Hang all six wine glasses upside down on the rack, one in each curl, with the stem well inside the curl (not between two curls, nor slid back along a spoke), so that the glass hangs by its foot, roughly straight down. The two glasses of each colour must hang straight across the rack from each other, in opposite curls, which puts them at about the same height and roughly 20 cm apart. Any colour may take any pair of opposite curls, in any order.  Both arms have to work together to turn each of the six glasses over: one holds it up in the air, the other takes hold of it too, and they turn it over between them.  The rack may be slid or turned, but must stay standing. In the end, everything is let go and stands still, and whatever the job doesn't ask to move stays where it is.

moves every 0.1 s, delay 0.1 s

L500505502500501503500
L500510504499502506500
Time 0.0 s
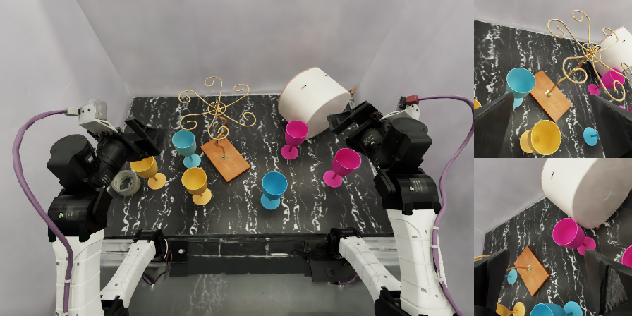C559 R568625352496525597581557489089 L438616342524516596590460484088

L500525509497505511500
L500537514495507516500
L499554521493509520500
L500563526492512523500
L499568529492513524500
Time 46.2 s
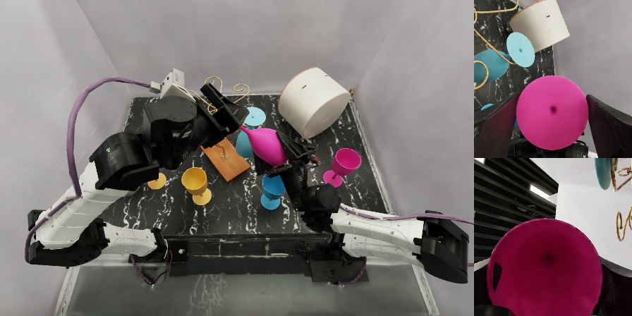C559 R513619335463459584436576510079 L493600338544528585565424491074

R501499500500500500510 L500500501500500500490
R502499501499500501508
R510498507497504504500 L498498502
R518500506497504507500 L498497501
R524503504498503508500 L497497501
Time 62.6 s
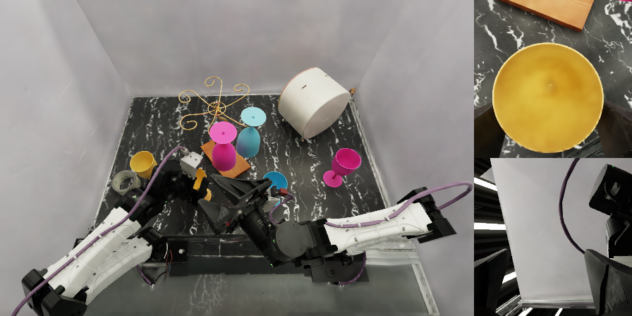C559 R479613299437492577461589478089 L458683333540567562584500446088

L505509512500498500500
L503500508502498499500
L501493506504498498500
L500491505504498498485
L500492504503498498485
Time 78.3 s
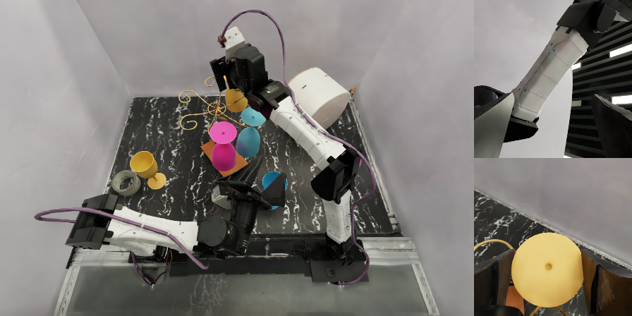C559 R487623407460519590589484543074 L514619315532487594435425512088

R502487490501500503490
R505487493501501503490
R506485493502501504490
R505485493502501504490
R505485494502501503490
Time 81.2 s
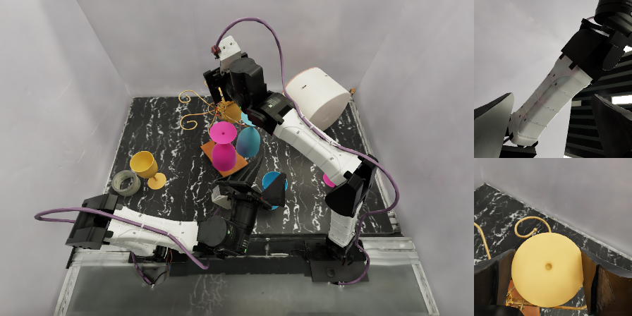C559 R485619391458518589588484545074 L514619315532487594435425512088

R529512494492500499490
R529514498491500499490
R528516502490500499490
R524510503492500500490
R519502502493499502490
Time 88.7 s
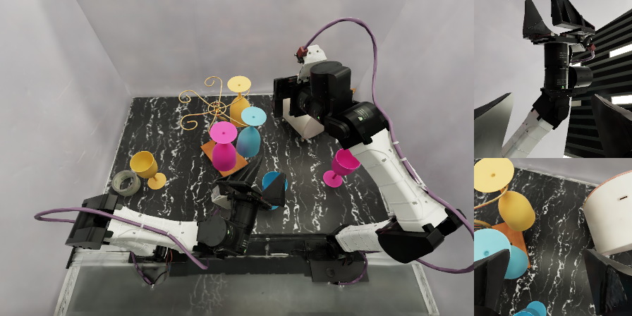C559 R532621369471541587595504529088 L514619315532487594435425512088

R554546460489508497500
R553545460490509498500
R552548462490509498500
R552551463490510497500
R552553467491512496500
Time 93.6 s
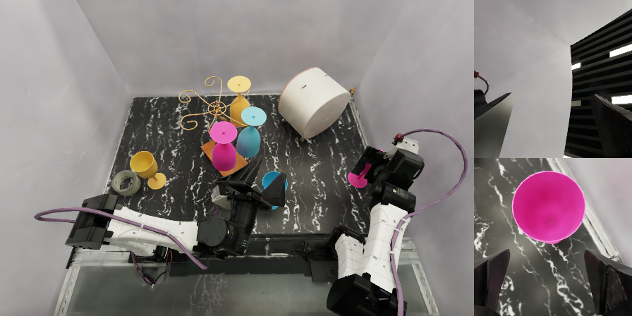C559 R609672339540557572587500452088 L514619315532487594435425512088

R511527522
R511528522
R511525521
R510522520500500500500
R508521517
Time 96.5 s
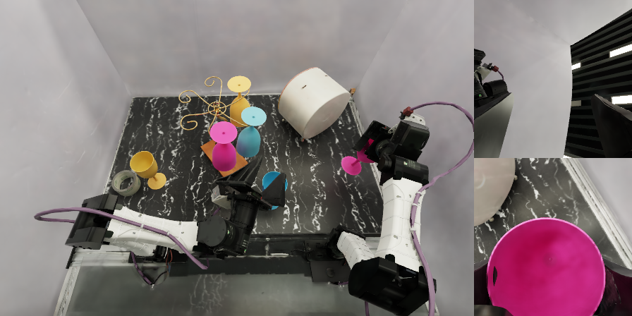C559 R602656352530557577587517453081 L514619315532487594435425512088

R441459475503499521490
R441461474503498521504
R441460474503498521500
R442459474503497522500
R444458475503496522490
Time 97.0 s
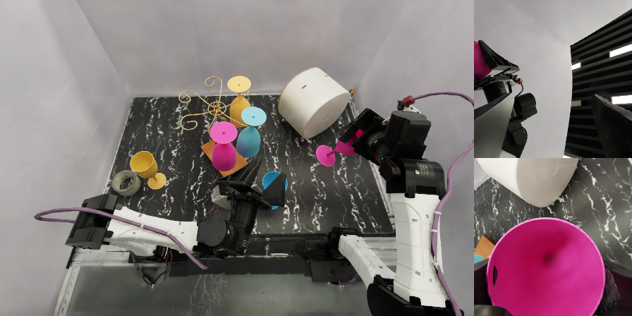C559 R576636347508552585584542466081 L514619315532487594435425512088

R447459475502495523490
R447460475501494523504
R447460474500492523500
R447462476498490523500
R454468478497491519490
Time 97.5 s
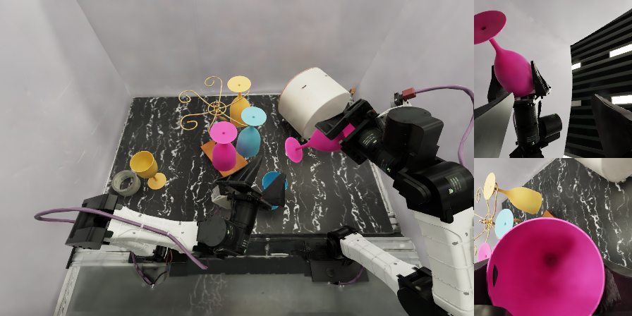C559 R553617338481543588575565485081 L514619315532487594435425512088

R461473480496492516490
R474482485497494510504 L501505504500499501500
R485489490497497506500 L502511508500498501500
R496497496498500502500 L503516513500496503500
R501500498498502500490 L504520517500495505500
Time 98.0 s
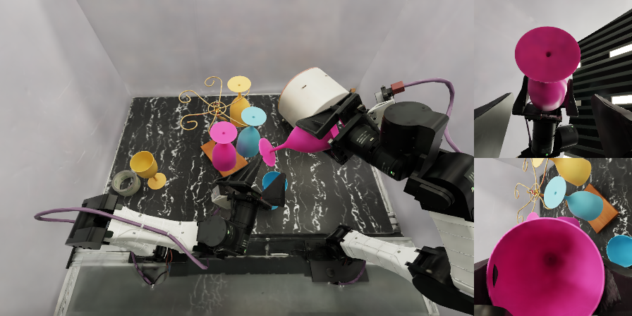C559 R536604330457537582561579497081 L514619315532487594435425512088

R503503499 L504517515500495504500
R504503500498503499504 L503512509500497503500
R505503500499503499500 L503508504
R505503500 L502506503
R504502500499502499490 L502506503
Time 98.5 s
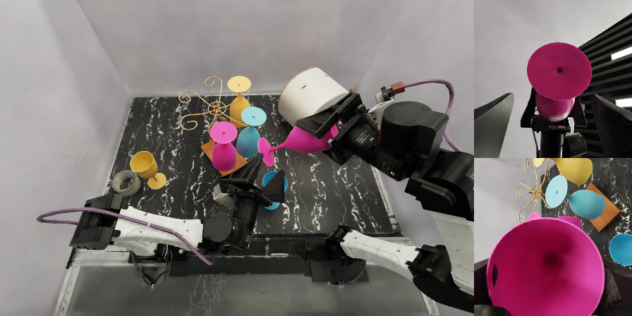C559 R535604330457537582560580496081 L514622318528488595437423509088

R503502500 L502506503
R502501500500500499504 L502506503
L501505502
L500502501
R499500500500499500490
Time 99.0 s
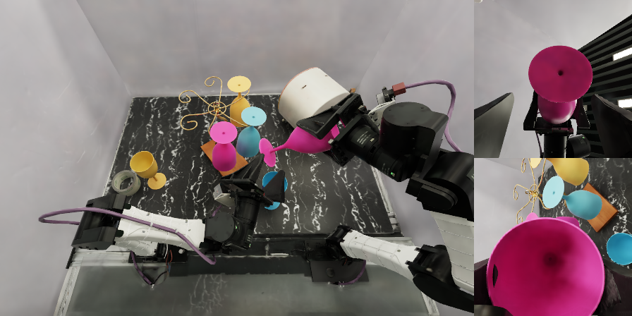C559 R536605330458538583561579494081 L515624319528488595438422509088

hold
R499500500500499500504
R502501501502501500500
R505502503505503500500
R505506504505503499490
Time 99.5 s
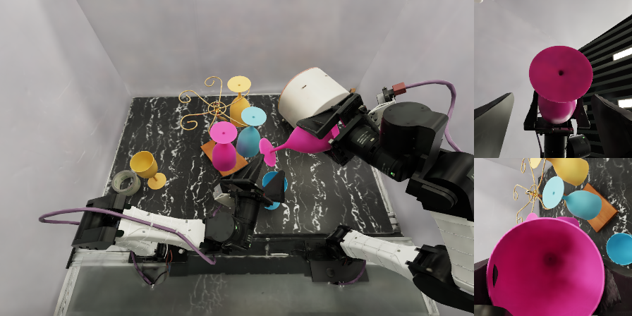C559 R536605330459538583561579494081 L515624319528488595438422509088

R504510505504503498490
R501504506503502499504 L502500502501501500500
R497501507 L505501504501502500500
R497499506 L505502509
R497499506501501499490 L506503513501503500500
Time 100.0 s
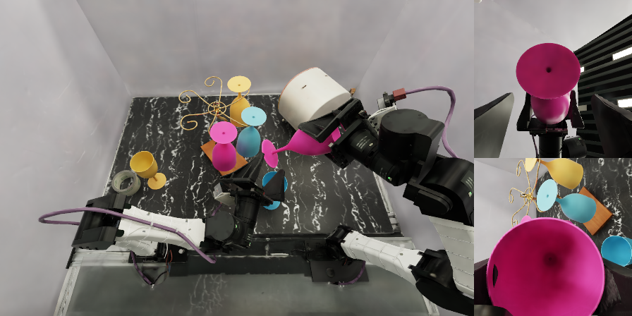C559 R538607330461537584562578494081 L515623320528488595437422508088

R497500505 L507504516502503501500
R497500505501501499504 L507505516502503501500
R498499504 L507505515501503502500
R499497502 L507506514501503502500
R499497502502501500490 L506507514501503502500
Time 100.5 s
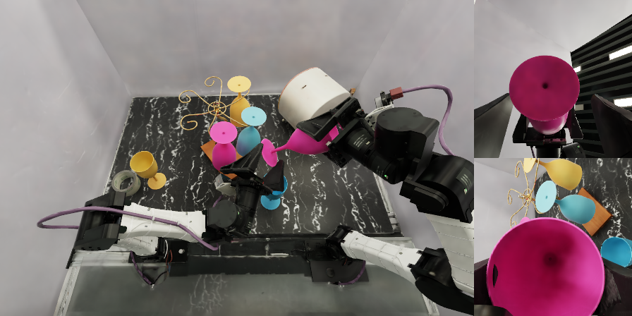C559 R537608331462538584563578493081 L515623327528486595436423507088

R499497502 L505506515501503502500
R499498501501500501504 L504506513
L503506511500501502500
L502504505
R500501500500500500490 L502503502500500501500
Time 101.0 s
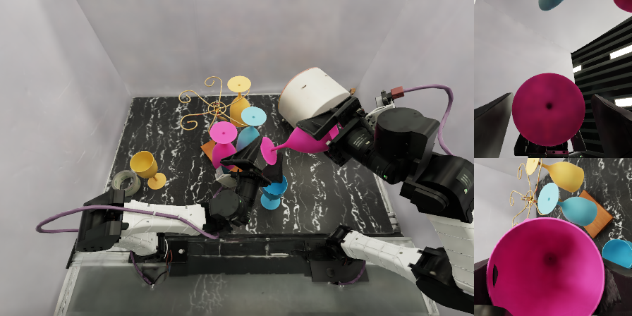C559 R537607332462536585562578494081 L515624333529485595436423507088

L502503500500500501468
R500502500499500500504 L501502500500500501468
R500502500 L501502500500500501476
R500502500 L501501500500500501482
R500502499499500499490 L501501500500500501482
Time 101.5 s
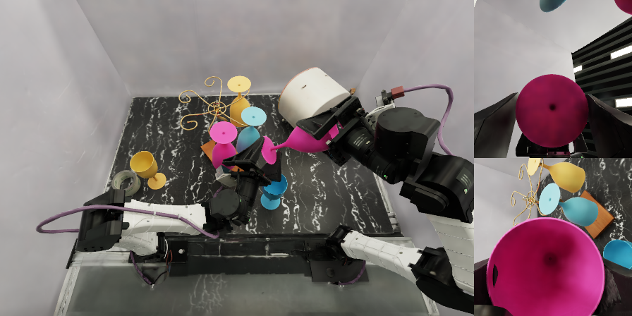C559 R537607332462536585562578495081 L515624333529485595437423507075

R500502500 L501501500500500501482
R500502499499500500504
R501502500
R498498500501500506500 L500503500500500507490
R496494500502499511490 L499505499500501513490
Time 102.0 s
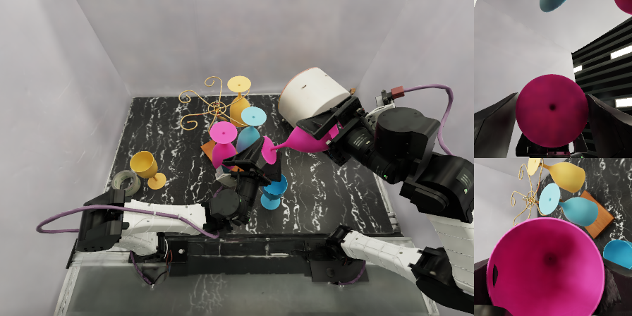C559 R537607332462536585562578495081 L515624333529485595437423507075

R493494500503499519490 L494501500501502521490
R489492501504498525504 L490495500502502526490
R488490501506499530500 L486492500503502531490
R487489501506499532500 L485490500504502533490
R487487500507499533490 L485488500504502534490
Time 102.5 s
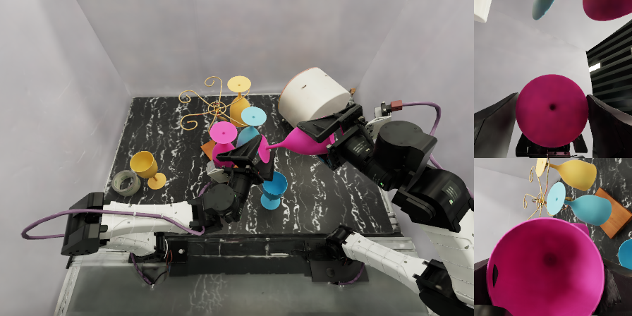C559 R536610332457527586546589495081 L512623333532490594452412507075

R486485500507498533490 L485486500504502534490
R488486501508499533504 L485486500504502534490
R490486503508501534500 L485487500504503534490
R491486502508501534500 L485487500504503533490
R492484502508502534490 L486486499504503533490
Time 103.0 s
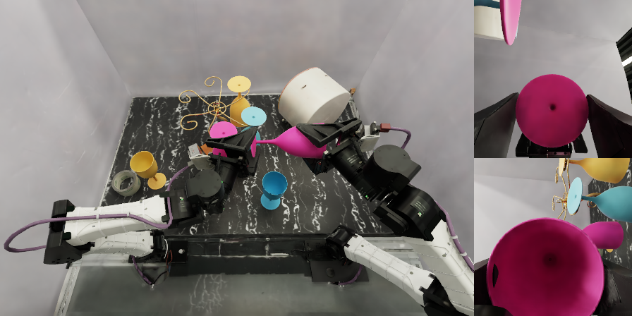C559 R533613333453508588514599498081 L505617335535497594484401503075

R493483501508502534490 L488488499503503533490
R494482501509502535504 L490490499503503534490
R492484502508502535500 L492492500503503534490
R491486503508502534500 L494494500503504534490
R493484502509502534490 L495493500503504534490
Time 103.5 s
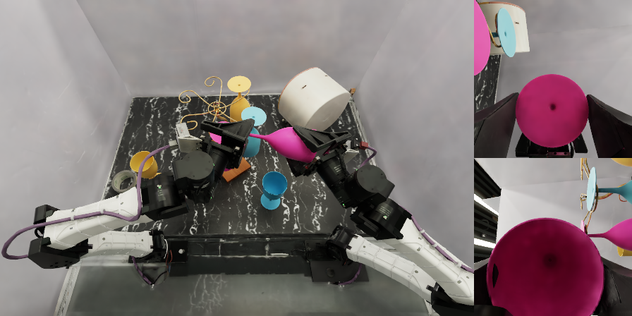C559 R528616334454491588484599502081 L500611336535505593514401499075

R495483501509502535490 L495493500503504533490
R495483499509501535504 L496494500503504533490
R496484498509501535500 L496494499502504532490
R495488498508501531500 L498493499502503529490
R494491498507501528490 L498492499502503527490
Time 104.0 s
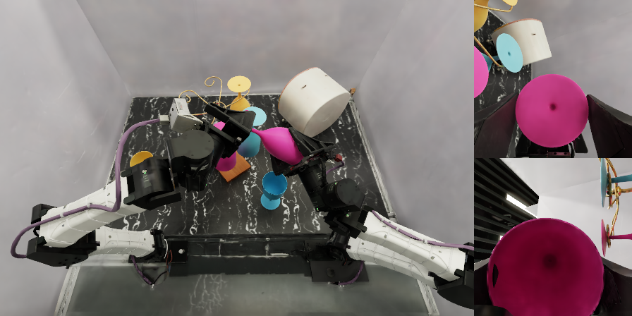C559 R522619336463471588449586507081 L498604338533512594549413494075

R491498499505500518490 L500493499502502519490
R488505499503499509504 L501492499501501512490
R492500498503499504500 L503497498500501506490
R494497496503499500500 L505499497
R495497496503499498490 L504501497
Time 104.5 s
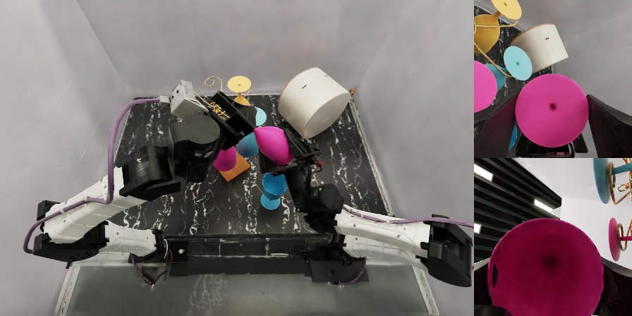C559 R518620338471463588434574509081 L497601339531516594565425492075

R496497496503498497490 L505501497
R496497496503498497504 L505501497
R496497496503498497500 L505501497
R495497496503498497500 L505501497
R495497496503498497490 L504501497
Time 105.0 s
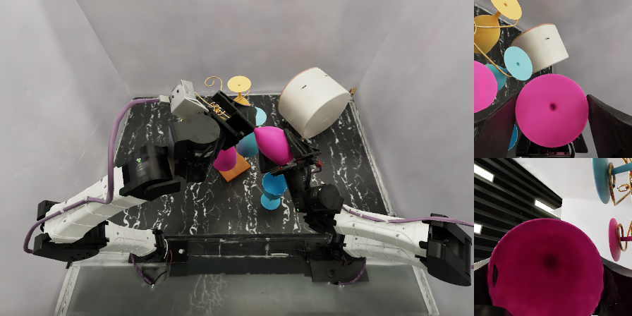C559 R518620338471463588434574509081 L497601339531516594565425492075

R496497496503498497490 L504501497
R496497496503498497504 L504501497
R496497496503498497500 L504501497
R496498496502498497500 L504501498
R496498497502499497490 L504502498
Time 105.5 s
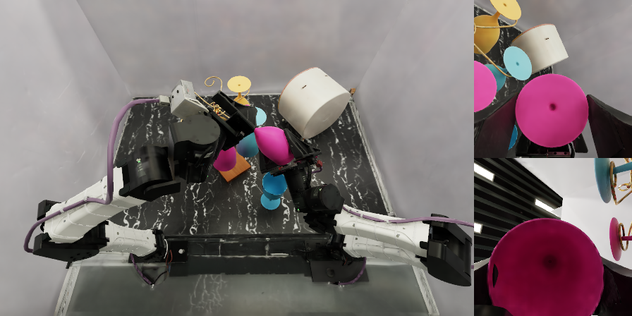C559 R518620337471463588434574509081 L497600339531516594565425491075

R495499498502499497490 L503502499
R495500498501499498504 L502502499
R495501499 L501502500
R496501499500499498490 L501502500
R496502499 L501502500
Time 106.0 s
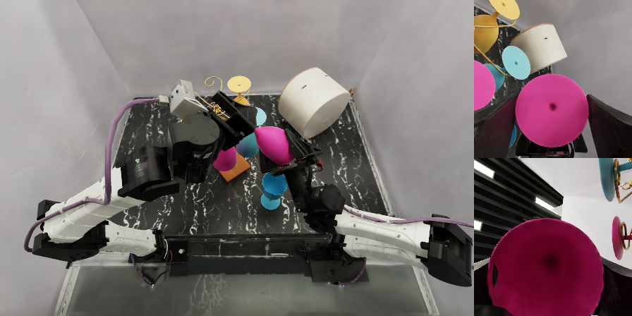C559 R518619337471462588434574511081 L497600338531516594565424491075

R496501499500499498504 L502502500
R496501499 L501502500
R496502500
R496501500500499499490
R497501500
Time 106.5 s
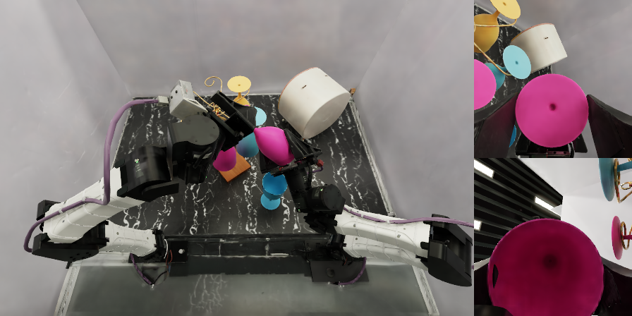C559 R518619337471462587434575511081 L497600338531516594565424492075

R498500499500499499504 L502501500
R498499499
R498500499
R497501500
R498500500
R498501500
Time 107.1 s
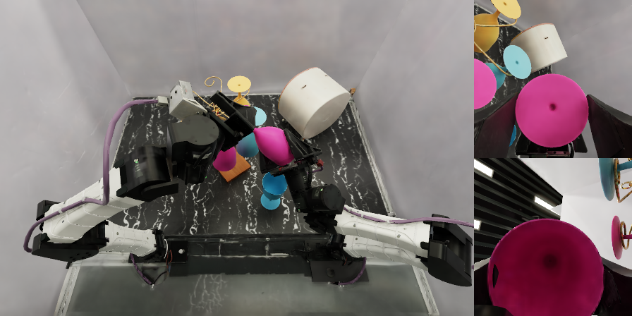C559 R518619337470461587435575511081 L496600338531516594564424492075

R498502500 L502500500
R498502500 L502500500
L502500500
R499500500500500500514 L501500500
R500499499500500500509 L500500500500500500490
R501499500499500502507
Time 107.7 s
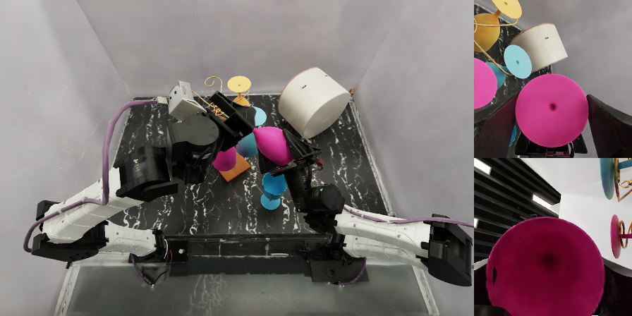C559 R516619336467461586438577511085 L497601338531517594564424493075

R511499505497503507500 L497497500
R519501504497502509500 L494492498
R524505502497501510500 L494492498
R533517501496501510500 L495492498
R542529501494502509500 L495493499
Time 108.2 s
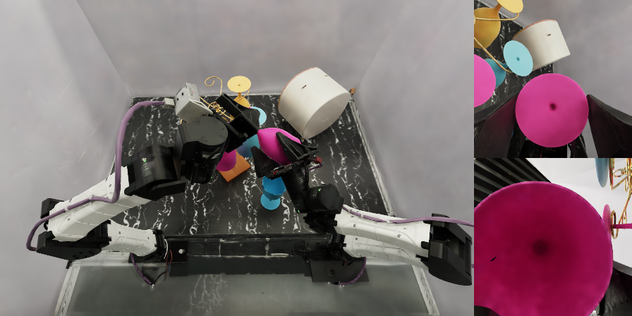C559 R513620334461460583441580511089 L499603338531519593565424494075

R553537507492507510500 L492492501503498500490
R559538511491511511500 L490490503503496499490
R557530513488519514500 L490489504503496498490
R554523513485525517500 L491490504503496497490
R545520505480526519500 L492492504502496498490
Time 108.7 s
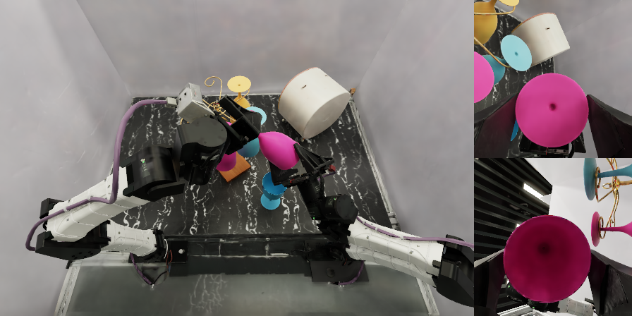C559 R526628332464460584442580513089 L499603337534519592566425491075

R543524498476525519500 L494495504501496499490
R537521489475518520500 L503498507500499498490
R534518485475512521500 L511498509499501497490
R527508481477503522500 L521496521498503495490
R520498479479496523500 L530496534497505494490
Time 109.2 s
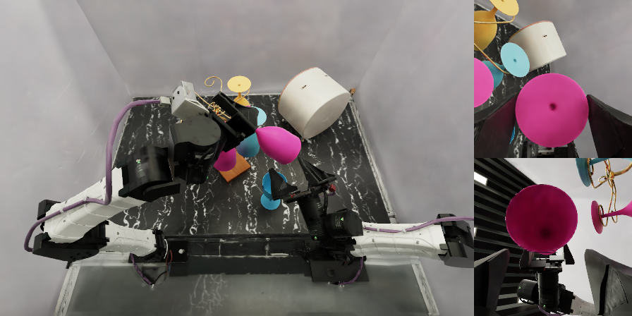C559 R526629321468470590435576502089 L498600339532516593564424492075

R509491485481495521500 L537495553498506494490
R501482490483496519500 L540495563499508495490
R483481498483501516500 L537496571502509498490
R467485502483503512500 L534496574504510501490
R453490508483506512500 L529496575507511505490
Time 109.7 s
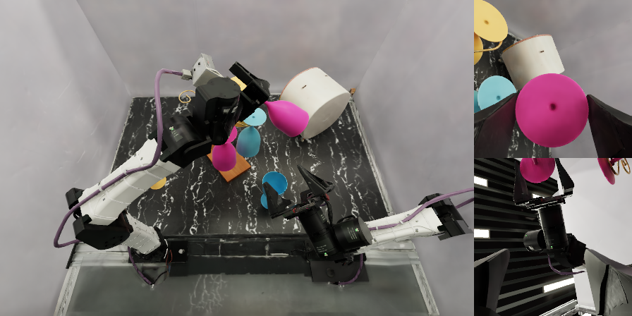C559 R518619309457472586427567485089 L506601363530518594562422495075

R448492513482508514500 L525495576510512507490
R455496518483509514500 L519496576514512509490
R464498521484509515500 L513497577516512510490
R485500523485509514500 L506499575519513512490
R496502522487509513500 L500498574520514514490
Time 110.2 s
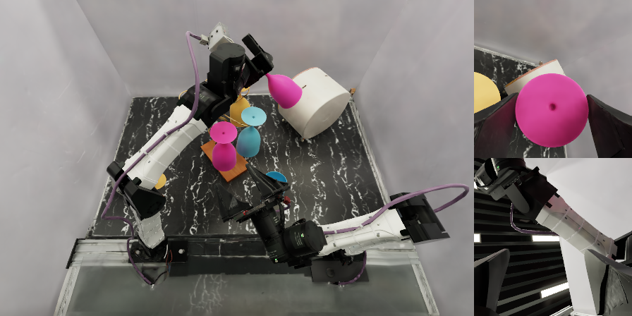C559 R491613307457476587426565482089 L510605395532512594571431485075

R507507520488509511500 L490501565521516518490
R513510519489509510500 L483502557521518521490
R517510519489508510500 L473505542519521526490
R520508519488508511500 L467504531519523530490
R520508519488508511500 L461505517517525532490
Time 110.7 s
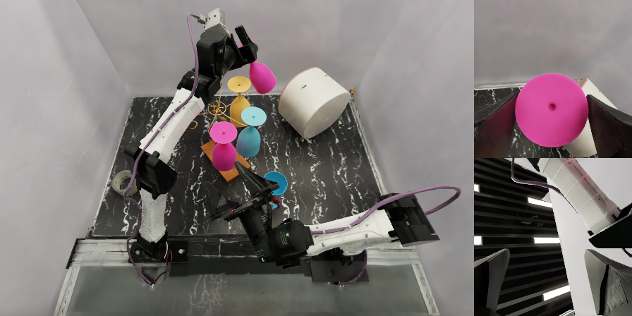C559 R486612307458476587425564481089 L500612421540506591582454467075

R520508519489508511500 L459506507515526534490
R520508518489508509500 L457511493511528534490
R518507514490507508500 L455516481507529534490
R515507510492506506500 L454515464502530530490
R511507507494504504500 L452510450499530526490
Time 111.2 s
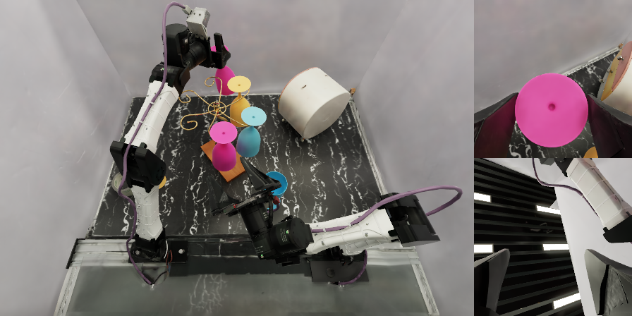C559 R489612311463479590420557481089 L478619427555516582583492445075

R506507504497503502500 L458498440497527519490
R503504502 L465490436496525513490
L481488445497520507490
L492487455498516503490
R498501499 L505489464499512500490
